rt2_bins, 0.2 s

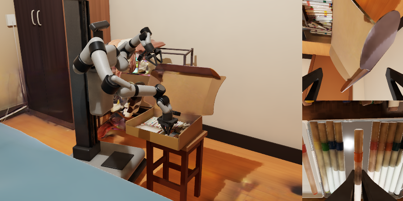R 447 -104 41, 2 3 -100, 96 -29 1, 9. L 279 236 358, 57 -3 -82, 4 100 -1, 89. Camera 894 -1666 829, -31 89 -34, 94 33 0

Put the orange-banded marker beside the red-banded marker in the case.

0 111 134 135 128 128 128 252 128 128 128 128 128 128 2
